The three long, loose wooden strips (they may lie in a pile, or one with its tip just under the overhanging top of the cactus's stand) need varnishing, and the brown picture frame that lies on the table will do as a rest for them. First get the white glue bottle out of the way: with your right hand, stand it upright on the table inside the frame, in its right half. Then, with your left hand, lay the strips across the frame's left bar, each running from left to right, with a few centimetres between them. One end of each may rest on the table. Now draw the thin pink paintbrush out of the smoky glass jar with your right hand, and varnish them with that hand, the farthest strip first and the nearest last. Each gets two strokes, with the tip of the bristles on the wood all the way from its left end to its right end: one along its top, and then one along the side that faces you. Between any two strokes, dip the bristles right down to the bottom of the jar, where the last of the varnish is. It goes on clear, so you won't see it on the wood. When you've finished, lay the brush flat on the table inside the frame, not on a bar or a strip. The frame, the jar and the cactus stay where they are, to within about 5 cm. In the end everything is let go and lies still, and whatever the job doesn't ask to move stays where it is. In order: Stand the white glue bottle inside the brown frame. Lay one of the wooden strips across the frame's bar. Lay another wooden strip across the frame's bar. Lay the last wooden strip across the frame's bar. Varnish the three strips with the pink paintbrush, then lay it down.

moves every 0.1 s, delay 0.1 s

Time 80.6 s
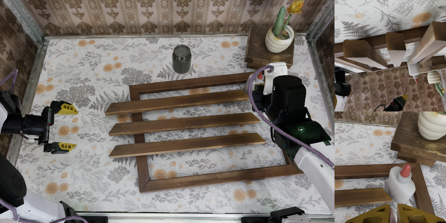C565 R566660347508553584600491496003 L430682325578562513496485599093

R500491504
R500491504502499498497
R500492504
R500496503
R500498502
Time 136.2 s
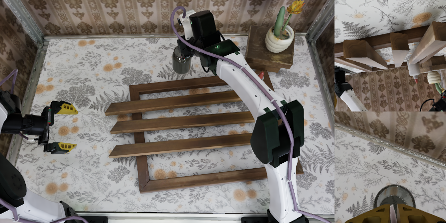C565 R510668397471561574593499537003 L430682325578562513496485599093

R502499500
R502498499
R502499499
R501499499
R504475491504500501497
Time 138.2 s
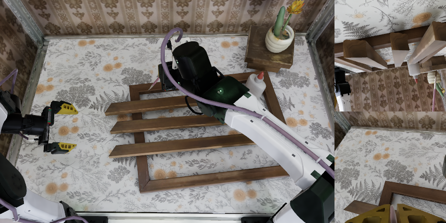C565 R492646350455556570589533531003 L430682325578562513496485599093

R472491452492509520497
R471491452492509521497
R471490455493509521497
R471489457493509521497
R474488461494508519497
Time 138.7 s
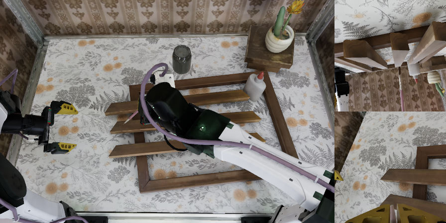C565 R480653329448559563584549524003 L430682325578562513496485599093

R476487465495508518497
R485489472497506513497
R492491478498504509497
R501492488499503505497
R506490494501502503497
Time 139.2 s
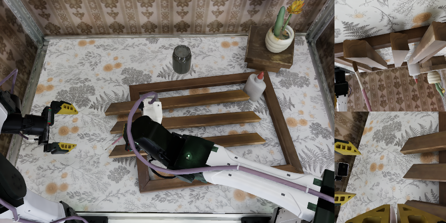C565 R471659314444560557580558518003 L430682325578562513496485599093

R509488500502502502497
R511487503502503502497
R509486504502503502497
R508487504502502502497
R507487503502502502497
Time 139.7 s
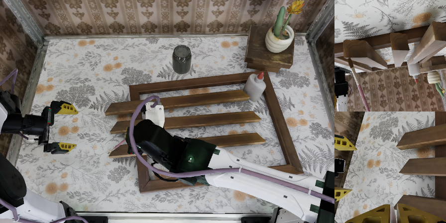C565 R473660313444561556580557517003 L430682325578562513496485599093

R507487503502502502497
R506486504502502502497
R506485504502502502497
R506485504502502502497
R505486503502502502497
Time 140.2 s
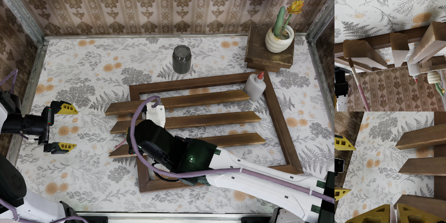C565 R474660313444560557580558517003 L430682325578562513496485599093

R503491502
R502496502
R501499502
R501499502
R500498502
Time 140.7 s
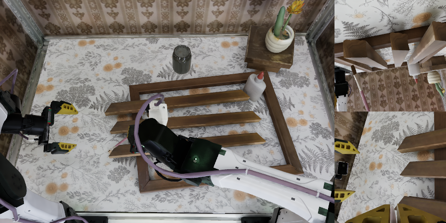C565 R475658313444560558580558517003 L430682325578562513496485599093

R499498502
R499497501
R498497501
R498497501
R498498501
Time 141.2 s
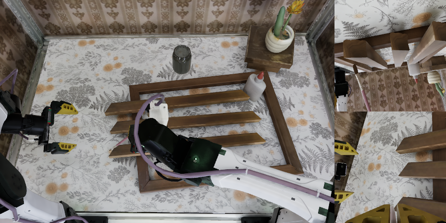C565 R475657314445559558580558517003 L430682325578562513496485599093

hold
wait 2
R501506500499500499497
R503511500498500498497
R506515500498500497497
R508519499497500496497
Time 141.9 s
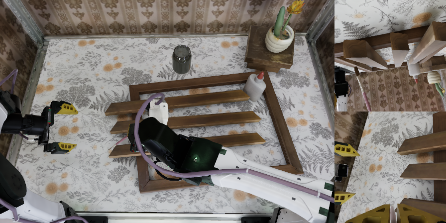C565 R475657314445559559580558517003 L430682325578562513496485599093

R513521497497500495497
R518524496497500494497
R526523495496500493497
R532516495497499494497
R539513496497499494497
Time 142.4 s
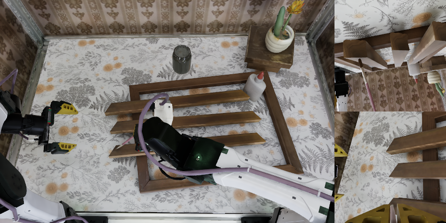C565 R480661315448562559582556514003 L430682325578562513496485599093

R542515494496498493497
R543516494496498492497
R544518493495497492497
R544519493495497492497
R545520492495497492497
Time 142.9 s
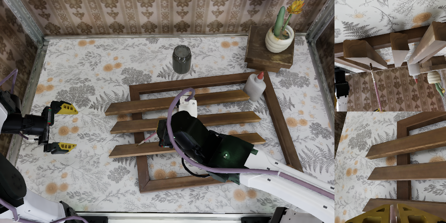C565 R496660318454565561585552509003 L430682325578562513496485599093

R543519491495496492497
R543519491495495492497
R542519492495495492497
R542519491495495492497
R541519490495494492497
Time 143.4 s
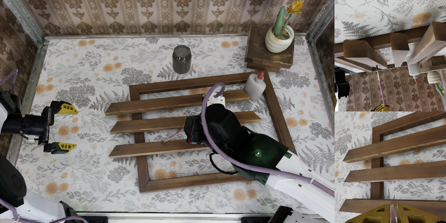C565 R514661320460568561588547506003 L430682325578562513496485599093

R540519490495494492497
R539519490495493493497
R538520490495493493497
R537520489495492494497
R535519489495491494497
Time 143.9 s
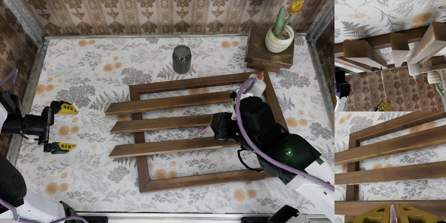C565 R533661322466570563591541503003 L430682325578562513496485599093

R534518489495490495497
R532518489495489495497
R531518489495489495497
R529518488496489496497
R529516489496489496497
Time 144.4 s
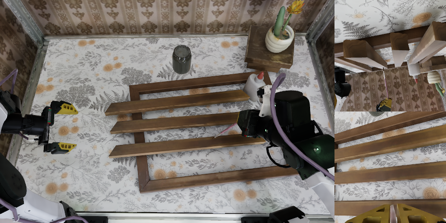C565 R551661324471572563594535503003 L430682325578562513496485599093

R530516489496490496497
R529515490496490497497
R530514491496490497497
R530514493496490496497
R529513495496491497497
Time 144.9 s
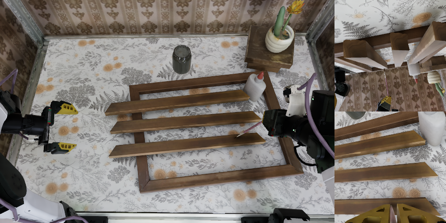C565 R568662325475573564595530503003 L430682325578562513496485599093

R527512496496491497497
R527512497496492498497
R523512497496492499497
R520511497496493500497
R509510496496493501497
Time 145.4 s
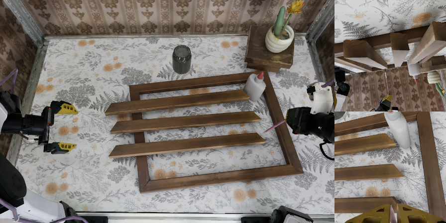C565 R585663326479575563597524503003 L430682325578562513496485599093

R504505494495494502497
R502501492494496504497
R502493493495497505497
R500488495496497505497
R496490497498496505497
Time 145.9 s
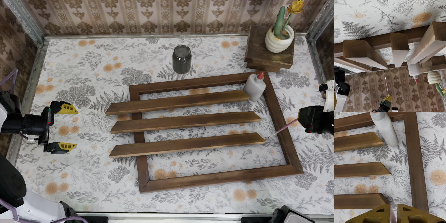C565 R591660326482577561598521502003 L430682325578562513496485599093

R494493499499496505497
R492501498498496506497
R490504498497496507497
R490505498497496507497
R490505498498496507497
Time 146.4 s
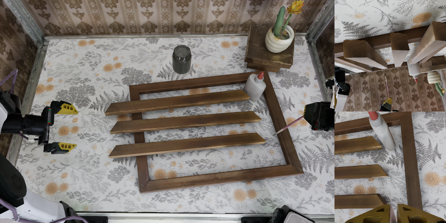C565 R592657326483577561598520503003 L430682325578562513496485599093

R490504499498496506497
R489504499499496506497
R490504499499497506497
R492502499499498504497
R495503499499498503497
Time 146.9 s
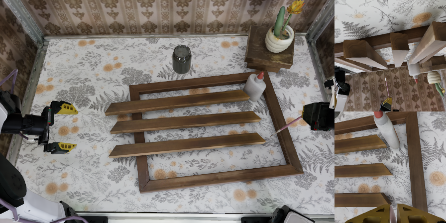C565 R591657326479577561597523504003 L430682325578562513496485599093

R497503499
R499502499
hold
hold
hold
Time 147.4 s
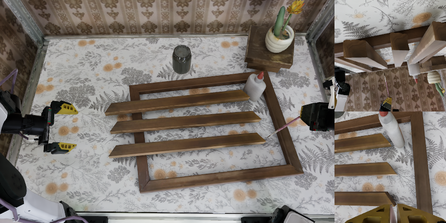C565 R590658326476577560596526506003 L430682325578562513496485599093

R481489523505502498497
R462478547509504497497
R448469560514502496497
R452463565517504495497
R458461566520506495497
R457461565521505495497
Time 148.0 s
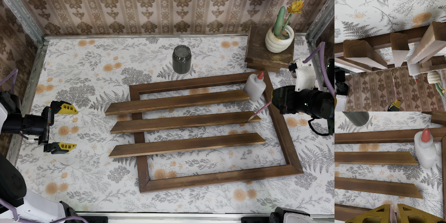C565 R569653339471573561596523518003 L430682325578562513496485599093

R455462564521505496497
R454461565522504497497
R453461565523503497497
R452462563524502497497
R450462562524502498497
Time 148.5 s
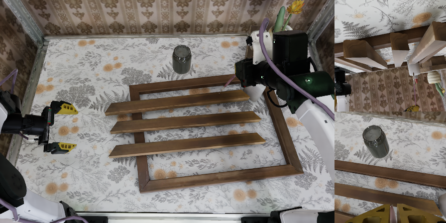C565 R545647358469565569595514529003 L430682325578562513496485599093

R449461561523502498497
R451462560522502499497
R452464557521501499497
R461476550518502499497
R467487545515502499497
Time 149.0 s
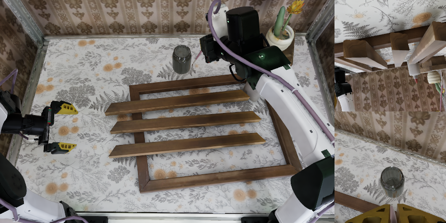C565 R521641378465554577592505538003 L430682325578562513496485599093

R478501537510503499497
R485510533507504499497
R490515529505504499497
R491517527504504498497
R491518527504504498497
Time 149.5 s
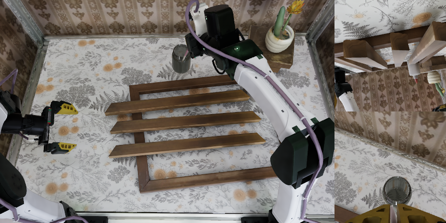C565 R514652386466557575592503539003 L430682325578562513496485599093

R491519528503504498497
R492517527503504498497
R493516526503504498497
R495512521504504498497
R496510519504504498497
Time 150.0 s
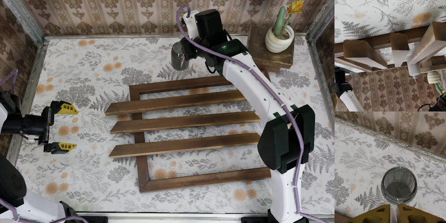C565 R511664392468563571592502539003 L430682325578562513496485599093

R497504517505504499497
R497499516505503499497
R498499514505503499497
R498499513505504499497
R499499511505504499497
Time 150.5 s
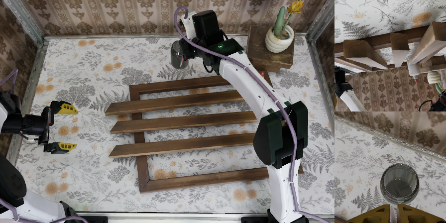C565 R511667394469563571592502539003 L430682325578562513496485599093

R499499511505504499497
R499499511505504499497
R499499511505504499497
R499499511505503499497
R500499510504503500497
R501499507502502500497
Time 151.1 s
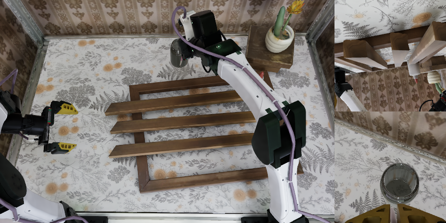C565 R510667396470561573593500538003 L430682325578562513496485599093

R501499503
hold
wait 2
R504475491504500502497
R508450484509500504497
R511433476511500505497
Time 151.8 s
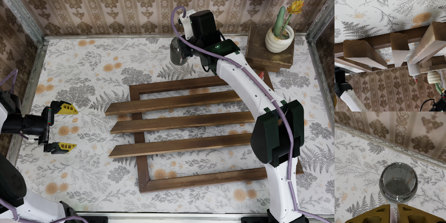C565 R510668397471561574593499537003 L430682325578562513496485599093

R513414470514500507497
R509403466517498508497
R505407461517497508497
R489430450515494506497
R475452441512492504497
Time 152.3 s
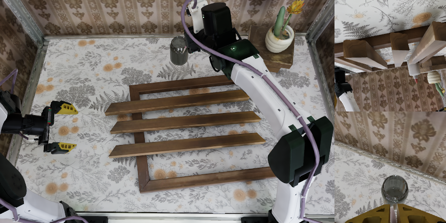C565 R514645388469549582593499536003 L430682325578562513496485599093

R462475430508489501497
R458485426507488500497
R460488425507488499497
R463486426507488500497
R464483427508489500497
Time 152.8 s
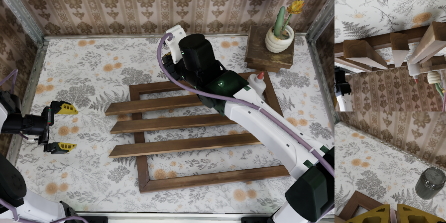C565 R496644361458547578586495550003 L430682325578562513496485599093

R464483428508489501497
R464485428508489501497
R465488429507489501497
R466489430506490501497
R467489431506490501497
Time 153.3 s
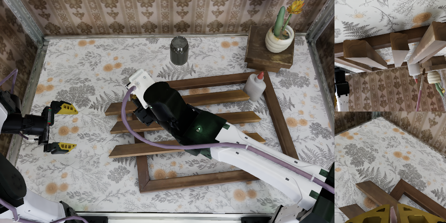C565 R475647331445545570575489565003 L430682325578562513496485599093

R467490432506490501497
R467494433505490501497
R467499436504490501497
R466504440502490500497
R468508447502491499497
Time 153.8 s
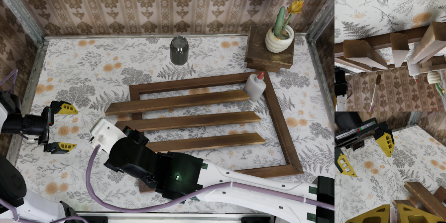C565 R457647301434542562561483577003 L430682325578562513496485599093

R469504452501492500497
R480499465501495500497
R488496476500497501497
R501500491499500499497
R508506499499501497497
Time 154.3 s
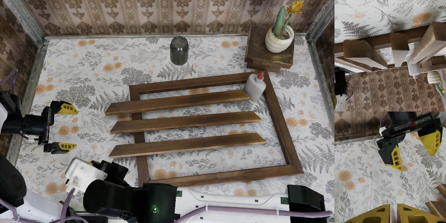C565 R447653284430545555551478583003 L430682325578562513496485599093

R513510506498502495497
R517515510498503494497
R519517509498503493497
R520519509498503493497
R519516508498503493497
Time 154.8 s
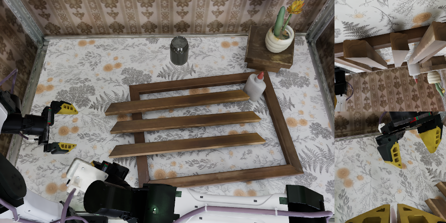C565 R448656285431547556551477583003 L430682325578562513496485599093

R517512506498502495497
R515508505498502496497
R515507505498502496497
R514506504498502497497
R514505504498501497497
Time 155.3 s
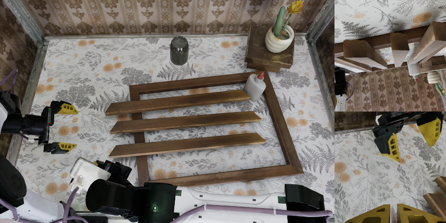C565 R448657286433548556552476582003 L430682325578562513496485599093

R514505504498501497497
R512502503498501497497
R509495500
R505490498
R502490498
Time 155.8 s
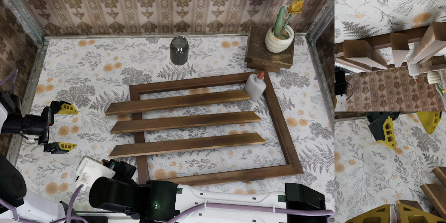C565 R452661288436552557552474582003 L430682325578562513496485599093

R500494498
R499500498
R498503499
R498502499
R498502499
